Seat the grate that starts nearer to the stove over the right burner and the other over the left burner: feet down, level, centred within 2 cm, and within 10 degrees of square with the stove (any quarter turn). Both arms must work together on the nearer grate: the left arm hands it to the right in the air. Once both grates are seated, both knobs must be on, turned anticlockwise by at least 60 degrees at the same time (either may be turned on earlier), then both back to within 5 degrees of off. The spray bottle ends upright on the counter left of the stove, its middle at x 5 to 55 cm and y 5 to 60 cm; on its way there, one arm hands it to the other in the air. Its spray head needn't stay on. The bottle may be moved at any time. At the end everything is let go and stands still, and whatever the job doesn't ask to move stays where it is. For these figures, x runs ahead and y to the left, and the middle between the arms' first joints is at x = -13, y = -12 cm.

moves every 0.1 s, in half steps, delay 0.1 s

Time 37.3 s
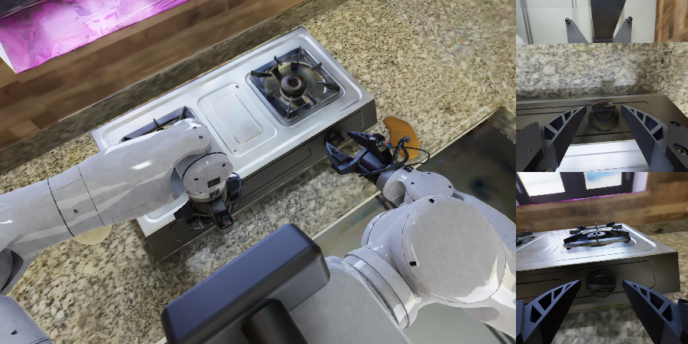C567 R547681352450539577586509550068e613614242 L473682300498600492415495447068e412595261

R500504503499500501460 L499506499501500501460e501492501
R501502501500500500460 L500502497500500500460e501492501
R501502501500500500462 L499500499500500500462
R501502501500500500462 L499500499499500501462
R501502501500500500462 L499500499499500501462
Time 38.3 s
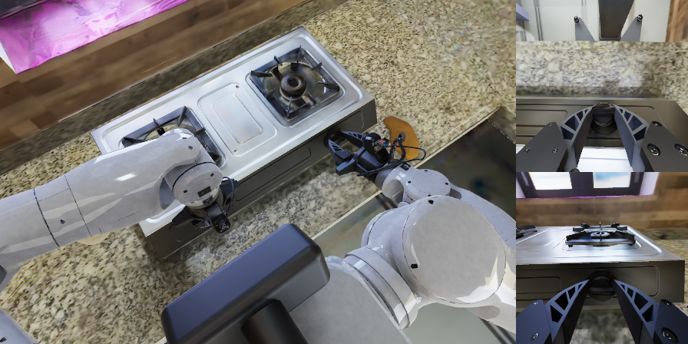C567 R547681352448539576582499557039e614614244 L473683300507600499419505442039e408594257

R501502501513484479490 L500500500513484479490
R501502501513484479490 L500500500513484479490
R501502501513484479490 L500500500513484479490
R501502501513484479490 L500500500513484479490
R501502501513484479490 L500500500514482478490
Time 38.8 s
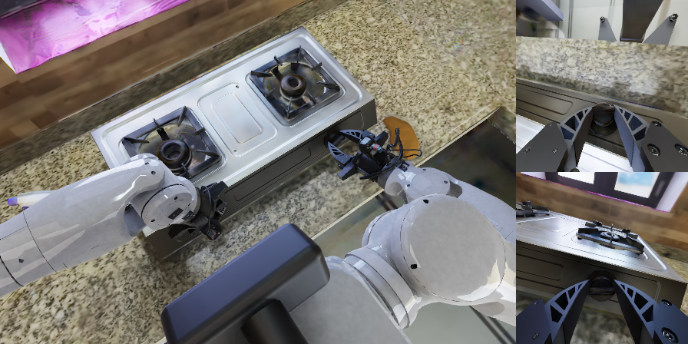C567 R546681352444539573571477567039e616611248 L474683301525596513431527433039e399597243

R501502501513484479490 L500500500514482478490e474536436
R501502501513484479490 L500500500513484479490e478538438
R501502501513484479490 L500500500513484479490
R501502501514484481490 L500500500514482478490
R501502501514484481490 L500500500514482478490
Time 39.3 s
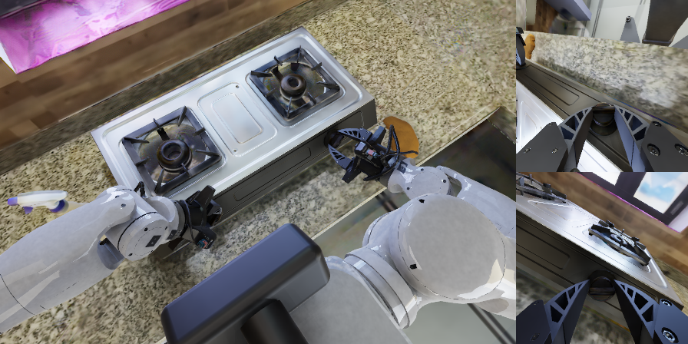C567 R546681352441541570554456572039e617609251 L474683301539587530448547429039e393605228

R501502501513484479490 L500500500513482479490
R501502501513484479490 L500500500513484479490
R501502501513486479490 L500500500514484478490
R501502501513486479490 L500500500514482478490
R501502501513484479490 L500500500513482479490
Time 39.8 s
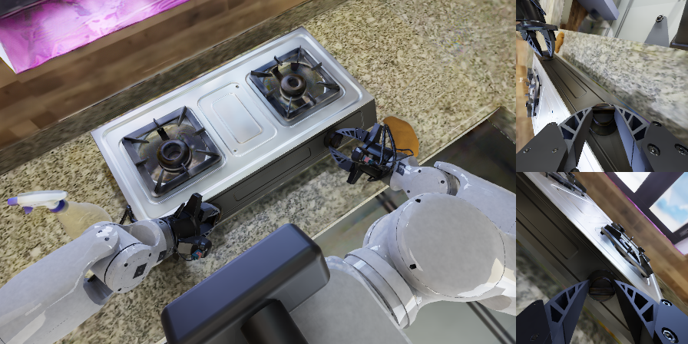C567 R546681352439543566534438571039e617606253 L474682302549574547470565430039e391610214

R501500501514484478490 L500500500513484479490
R501500501514484478490 L500500500513484479490
R503500503510488482490 L500500500510486482490e508522461
R503500503508490488490 L500500500509488487490e507520468
R503500503504494493490 L500500500505492491490
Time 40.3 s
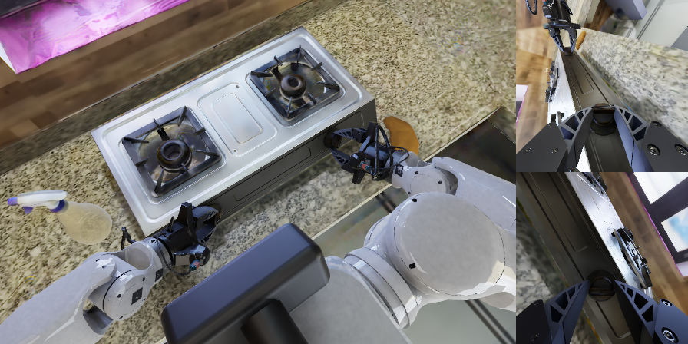C567 R546681352438546563513426567039e618604255 L474682302553559561491575435039e392614204

hold
Re498506493
Re498506493
hold
hold
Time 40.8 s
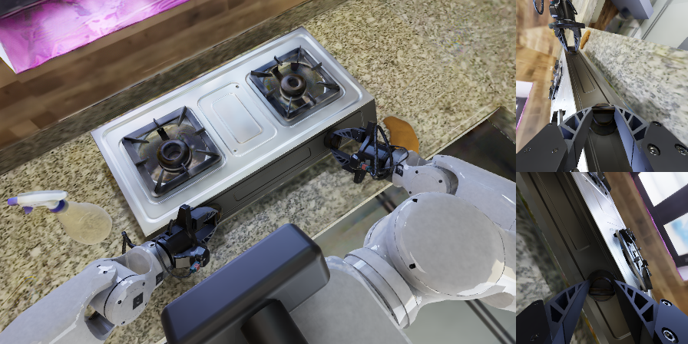C567 R546682352437547562510426566039e618605255 L474682302553557563494577436039e393615202

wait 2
R503500503497506506490 L500500500496504504490
R503500503493510510490 L500500500493508510490
R503500503491512513490 L499500499491514516490
R503500503488514516490 L499502499488516519490
R503500503488516519490 L499502499487516521490
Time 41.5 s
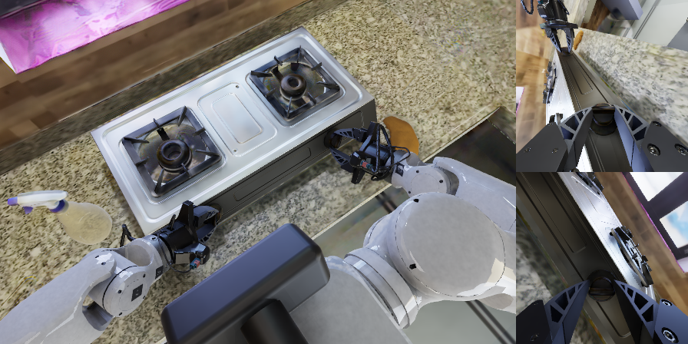C567 R546681352438545564520431569039e618606254 L474682302552564557484572433039e392614206

R503500503488516519490 L499502499486516522490
R504500501487516518490 L499502499486516522490
R504500501487516518490 L499500499487516521490
R503500503487516521490 L499502499487518521490
R504500501487516521490 L499502499487518521490e506496551
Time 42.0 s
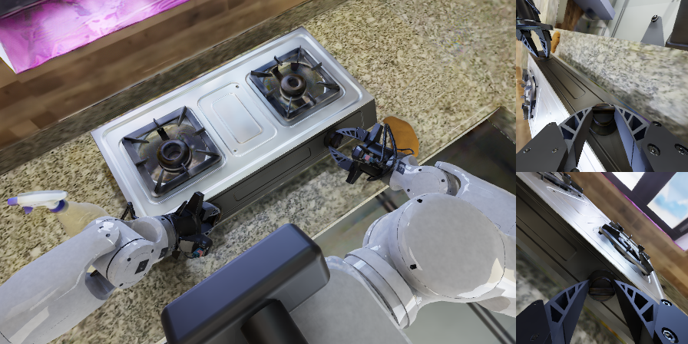C567 R546681352439543567542445572039e617608252 L474682301546579541463559428039e392610217

R504500501487516518490 L499502499486516522490e509496551
R503500500487516518490 L499502499487516521490
R503500500487516518490 L499502499487516521490
R504500501487516521490 L499502499486516522490
R504500501487516521490 L499502499486518522490
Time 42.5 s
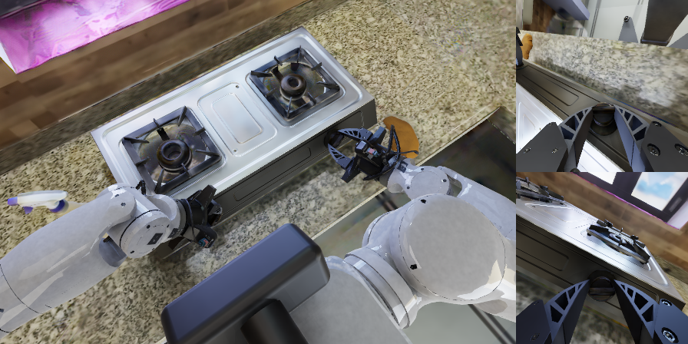C567 R546681352442540571560463571039e616610249 L474683301535590525443542429039e394608231

R503500500487516518490 L499502499487518521490
R503500500487516518490 L499502499487516521490
R503500500487516521490 L497502497486516522490
R503500500487516521490 L497502497486518522490
R503500500487516518490 L497502497486518522490
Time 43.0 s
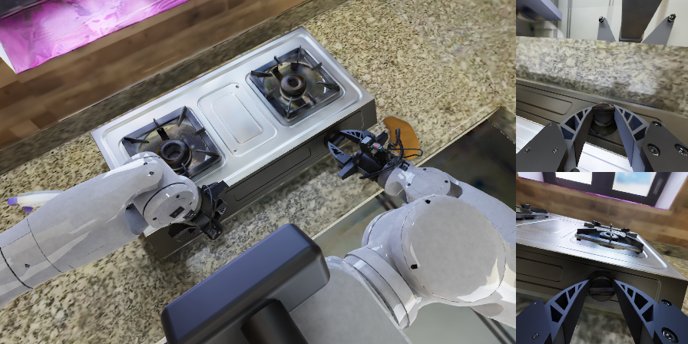C567 R546681353445539574575484564039e615613246 L474683301520597509428521434039e400603245

R503500500487516518490 L497502497486516522490
R503500500488516519490 L497502497487516521490
R503502500487516521490 L497502497487516521490
R503502500486516519490 L497502497486518522490e548454554
R503500500490514515490 L497502497488516519490e547446547
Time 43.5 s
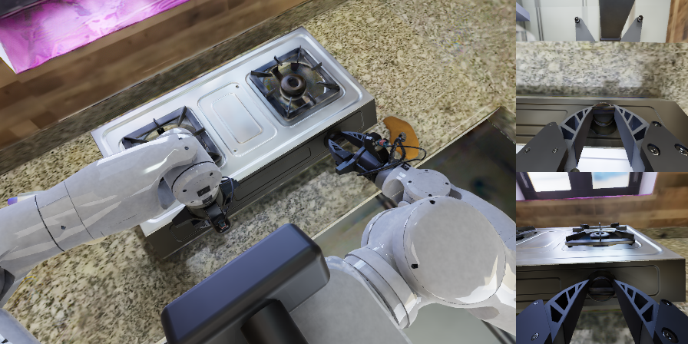C567 R547681353449539577584506554039e613616243 L473683300503600495417500444039e408599257

R503500500492510512490e491516484 L496500499491512516490
R503502500495506506490 L499500499495508509490
L499500499e512488508
Le506488503
hold
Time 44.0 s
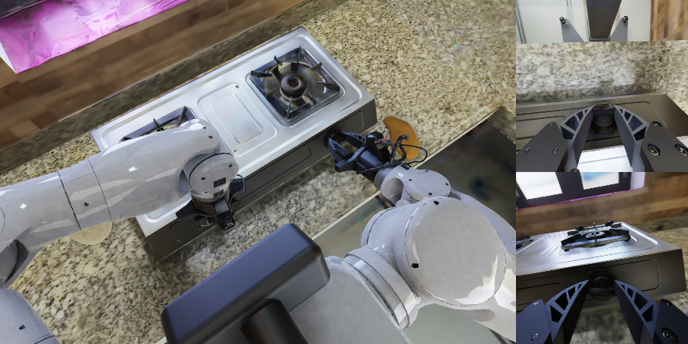C567 R547681353450539577586514548039e612618241 L473683300495599490414491449039e415592264

hold
hold
R501500501499502501527 L497500500500500503526
R501500501500500500527 L497500500499500501526
R500500500501500499522 L499500501500500500521
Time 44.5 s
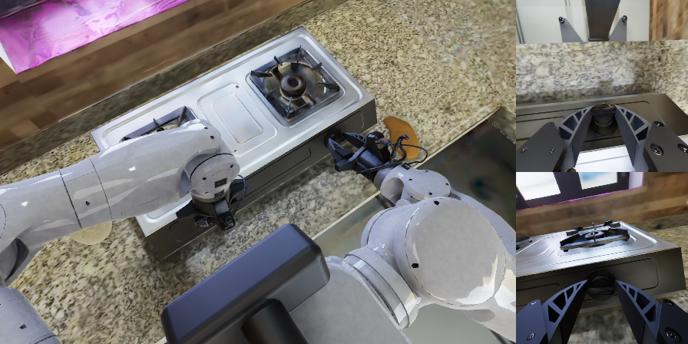C567 R547682353451540578587515547052e612618241 L473683300494599490414490450051e415592264

L499500501500498500505
hold
hold
hold
R506492487 L500482503
R516486474 L502462504
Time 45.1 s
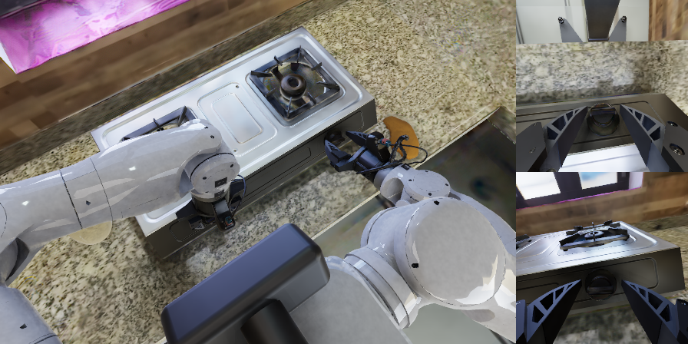C567 R547681352451539578587514548065e611617240 L473683300494599489414490450064e416591264

R526484465 L503442508e507446495
R530480460 L505434510e511434494
R526484467 L501444511
R520490478 L500460508
R509494490 L502480504e508470497
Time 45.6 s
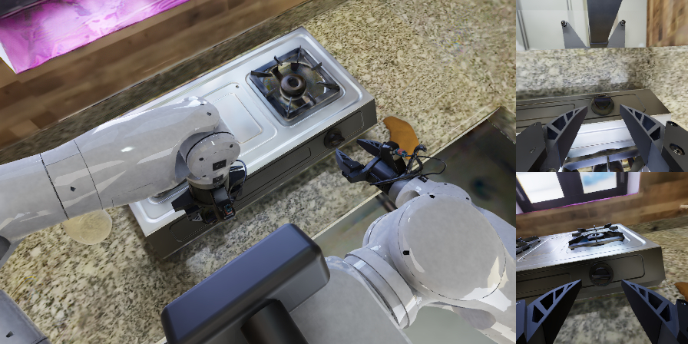C567 R552677344451539578587514548065e609609232 L474670301494599489414490450064e417581263

R505498497 L500494503e507478498
L497500503
hold
hold
hold
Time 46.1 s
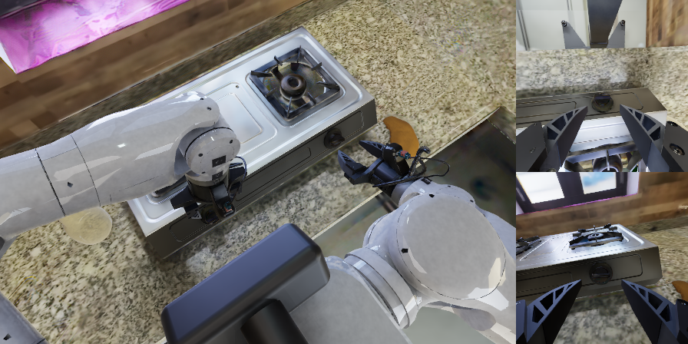C567 R553677343451539578587514548065e608608230 L474668301494599489414490450064e418578263

hold
hold
hold
hold
hold
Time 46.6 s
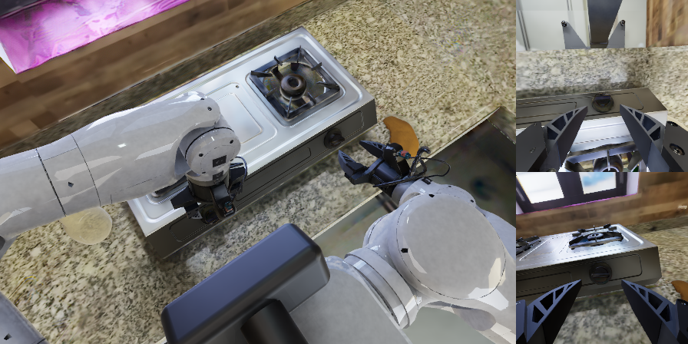C567 R553677343451539578587514547065e608607230 L474668301494599489414490450064e418578263

hold
hold
hold
hold
hold
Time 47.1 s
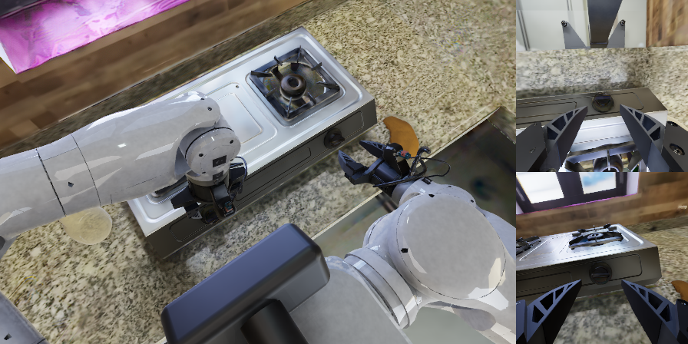C567 R553677343451539578587514547065e608607230 L474668302494599490414490450064e418578263

done
